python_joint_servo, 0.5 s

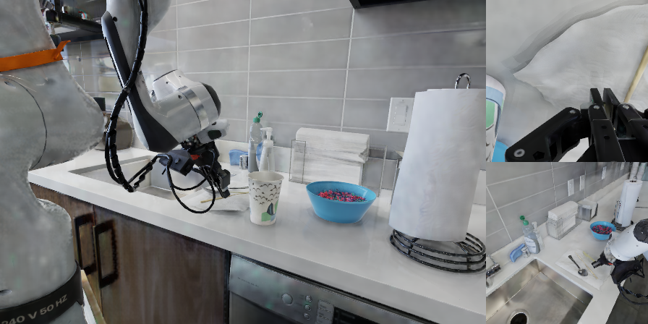R joints -51 -7 71 -153 -61 173 83, 446 187 35, 45 -6 -89, 6 100 -3, 9. Camera 6 -419 294, 62 75 -22, 77 -63 3
arm.servo_j([-0.886, -0.119, 1.232, -2.674, -1.067, 3.023, 1.452])
arm.gripper.move(0.009)

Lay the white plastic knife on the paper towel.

arm.servo_j([-0.886, -0.102, 1.225, -2.673, -1.101, 3.048, 1.481])
arm.gripper.move(0.000)
